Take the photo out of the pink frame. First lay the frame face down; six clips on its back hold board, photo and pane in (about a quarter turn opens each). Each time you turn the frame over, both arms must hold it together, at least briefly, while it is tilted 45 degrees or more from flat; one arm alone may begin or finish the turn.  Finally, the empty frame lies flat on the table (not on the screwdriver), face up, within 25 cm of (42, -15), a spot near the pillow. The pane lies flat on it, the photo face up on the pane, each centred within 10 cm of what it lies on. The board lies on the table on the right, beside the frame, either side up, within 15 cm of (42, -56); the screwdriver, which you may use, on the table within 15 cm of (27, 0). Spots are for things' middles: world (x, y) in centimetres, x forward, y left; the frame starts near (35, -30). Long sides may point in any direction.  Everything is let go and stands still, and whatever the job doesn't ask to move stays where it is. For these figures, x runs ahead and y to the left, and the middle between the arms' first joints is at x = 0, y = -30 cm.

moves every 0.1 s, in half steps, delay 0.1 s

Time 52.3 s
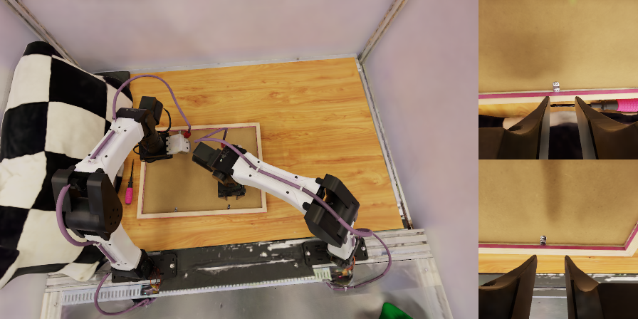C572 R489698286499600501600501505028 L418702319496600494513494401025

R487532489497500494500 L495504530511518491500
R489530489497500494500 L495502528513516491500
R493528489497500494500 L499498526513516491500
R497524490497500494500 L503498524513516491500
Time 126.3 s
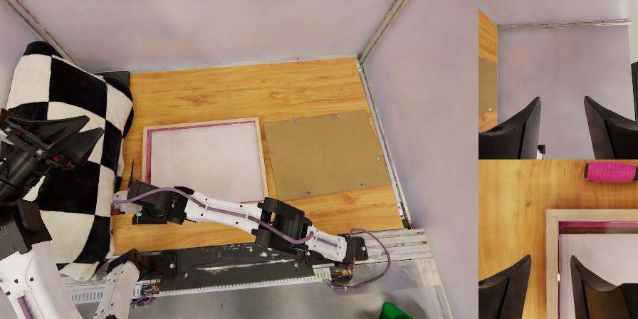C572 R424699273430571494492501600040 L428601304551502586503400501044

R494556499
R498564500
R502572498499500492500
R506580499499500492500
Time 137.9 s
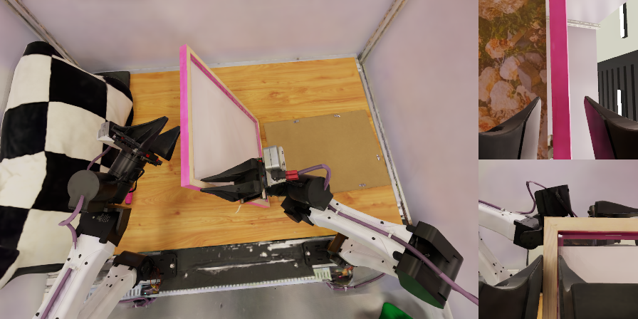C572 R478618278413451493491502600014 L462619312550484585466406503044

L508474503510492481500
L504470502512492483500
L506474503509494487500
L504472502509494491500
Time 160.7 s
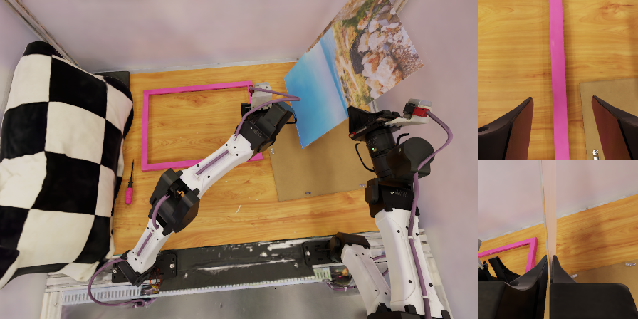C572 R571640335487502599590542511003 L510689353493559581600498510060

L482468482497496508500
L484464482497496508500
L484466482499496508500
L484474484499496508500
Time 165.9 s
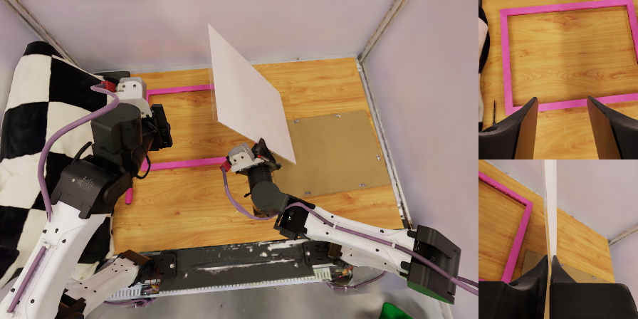C572 R507651316485505599577438515003 L442634319500553585600497502050

R442524500504506460498 L439524451481526510500
R438532500502504460498 L439522451481526508494
R438534500502504460498 L441520454481528506494
R438536500502504460498 L446516456483528506495
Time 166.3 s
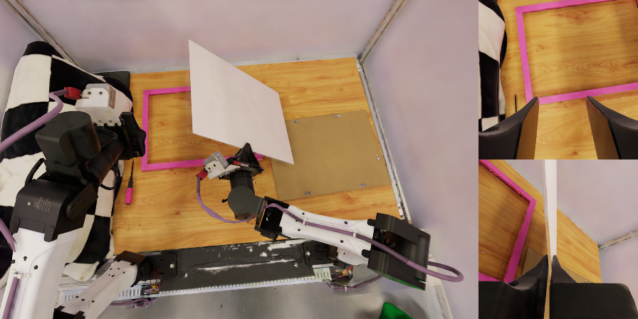C572 R497658315486507599565426514003 L429632312502554584600499498044

R438542500502504458498 L446506456485530505500
R436544499503504456498 L450492455490532503500
R438542500502504458498 L452488457492532501500
R436546499503504456498 L479498470492530501500
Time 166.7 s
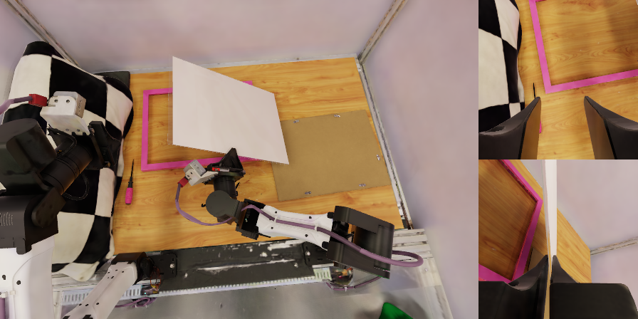C572 R487666314485509599551415515003 L416628306504556583600501494044

R434548499503504456498 L506512483492528499500
R438546500503504456498 L523520494490524497500
R438550498501504454498 L520522500492520497500
R438550498501504452498 L514520501492514497500
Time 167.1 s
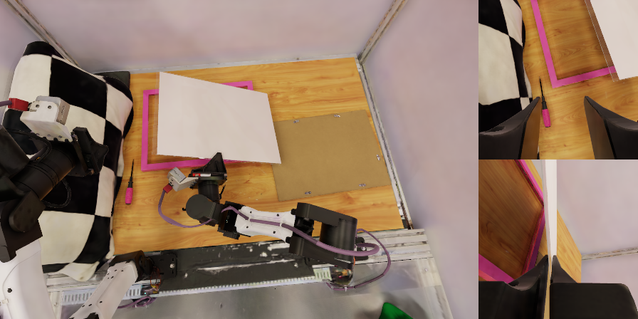C572 R476674314485510598536408515003 L415628303509557582599501488044

R442548498501506452498 L512518503494512497500
R442558498499504448498 L510516505494510497500
R444566496500504444498 L506516505494506497500
R452560497500504446498 L502514504494504497500
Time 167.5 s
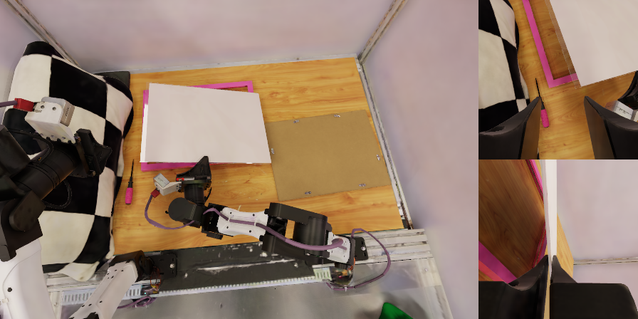C572 R465682313485512598522404515003 L417628303514558580598501482044

R460562496499506448498 L500510502
R468562497499506452498 L498504500
R482560498500508462498 L496502500
R496562500499508468498 L496502500
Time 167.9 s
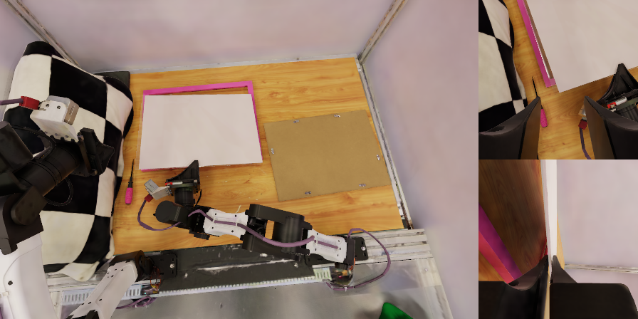C572 R457691313486514598508402515003 L417629303516559579598500481044

R508552501493508473514
R510540503486508476508
R510536505480508480516
R512542505476506481507
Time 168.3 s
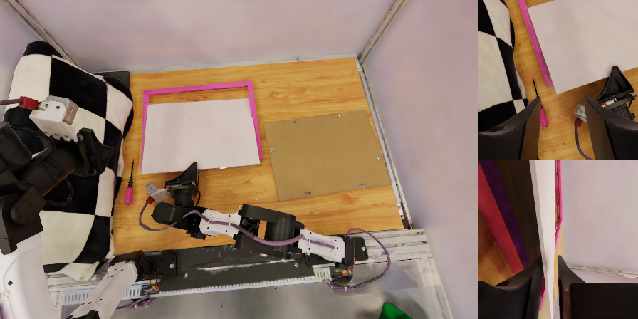C572 R456696313487518597503402519013 L417629303515559579598500481044

R515552506476504481511
R517556508478504480505
R517550508484504482500
R517544508488504483500
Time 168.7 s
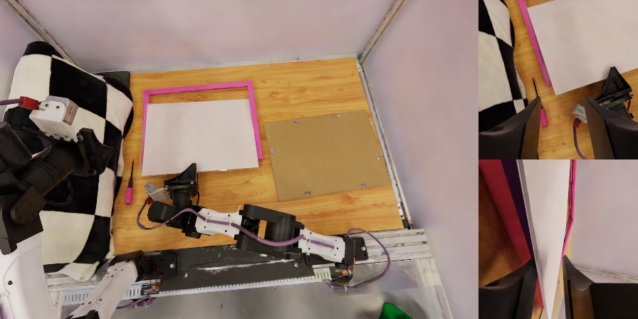C572 R455699312487527595502404528024 L417629303515559579598500481044

R517544508492504483500
R517544510494506483500
R517546510496506483500
R517542510496506483500
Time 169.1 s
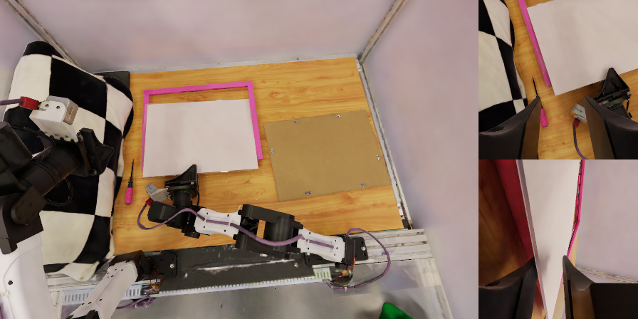C572 R455702311486529595502405530024 L417630303515559579598499481044

R519536510496506483500
R519528512496506483500
R517522512497506486500
R517522512498506484500
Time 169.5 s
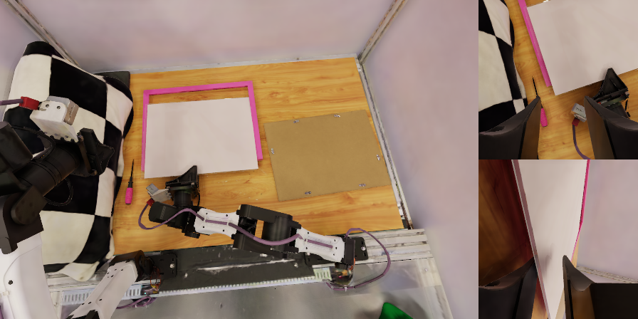C572 R455704311487530595501405530024 L417630303515559579598500481044

R517522512498506484500
R517522512497506486500
R519522510497504486500
R519518506497504486500
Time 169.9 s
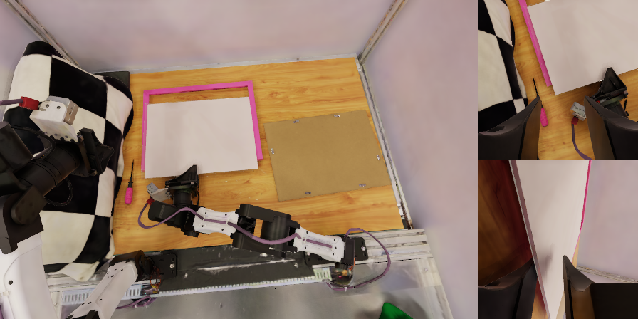C572 R456706313488530595500405531024 L417630303515559579598500482044

R516510502499502488500
R510506497499500492500
R504502496
R502500496
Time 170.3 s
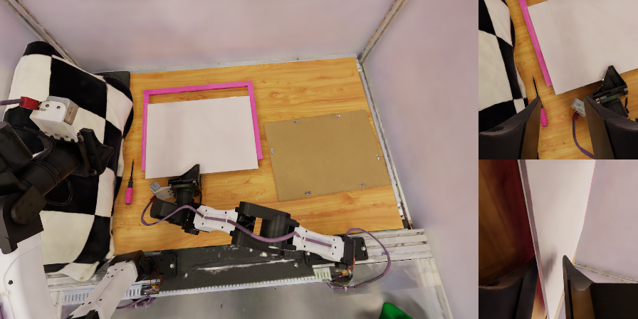C572 R457707313490532594496405532024 L417630303515559579598500482044

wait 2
R502502498
R502502498
R502504496
R502506496
R504510496500502498494
R503510494500502500494
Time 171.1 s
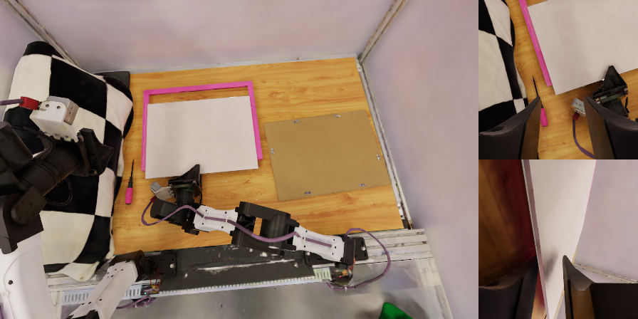C572 R457707313491532594496405532023 L417630303515559579598500482044

R503512494500502500493
R501512492
R501508494
R499508494
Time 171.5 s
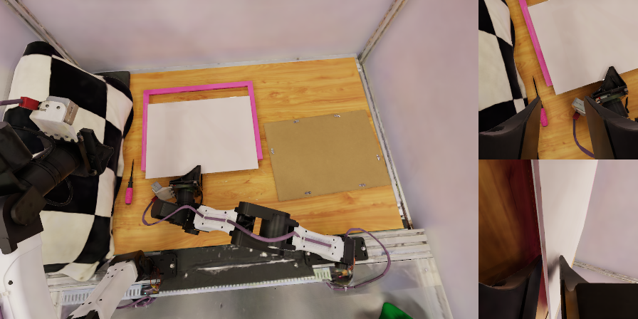C572 R458708313492532594496405532017 L417630303515559579598500482044

R500508482
R501508470
R502508460
R501508452
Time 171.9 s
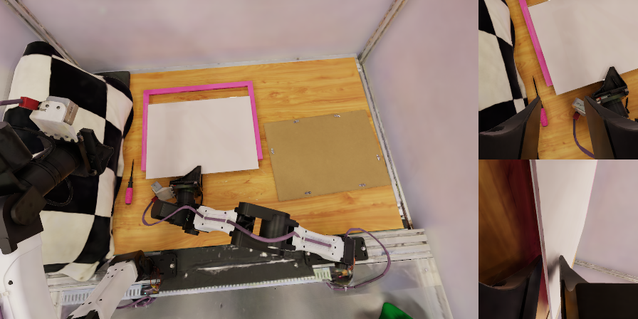C572 R459708312493531595497405531016 L417630303515559579598500482044

R501508448
R501508448
R503508448
R503508448
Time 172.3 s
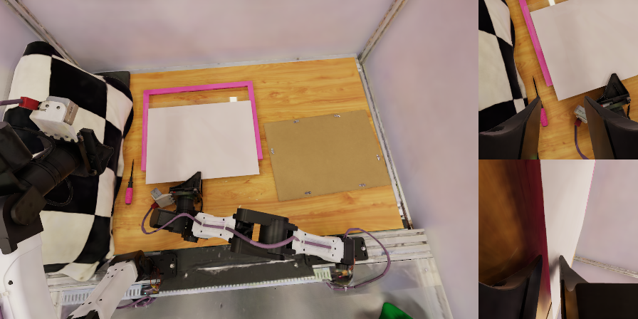C572 R459708306493529595498404529016 L417630303515559579598500482044

R502498458496494498495
R499488468496494496495
R498478478498492496493
R498466482500492498500
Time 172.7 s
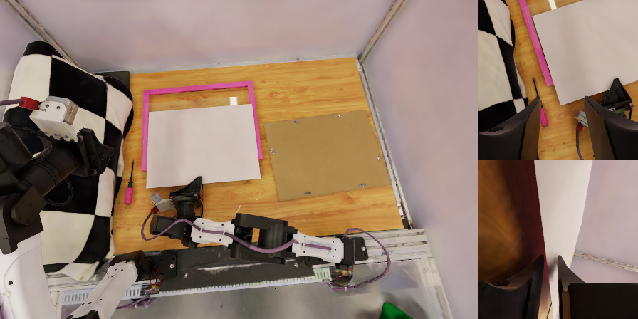C572 R460707303494528596498404528011 L417630303515559579598500482044

R496454483506492499500
R496442483510492499500
R493426485520494502492
R493412487527494507492
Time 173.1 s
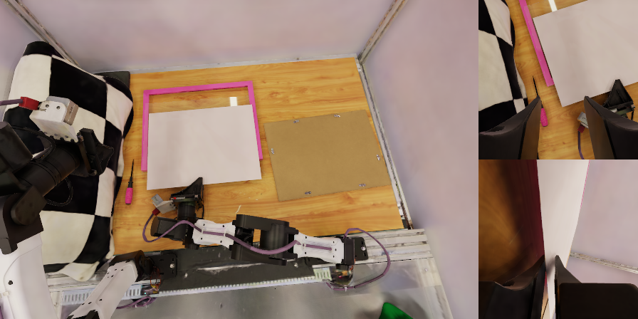C572 R460705303493525597494403525007 L417630303515559579598500482044

R491420489523496508494
R489444489514494503500
R487462491506494503500
R491472489502494500500
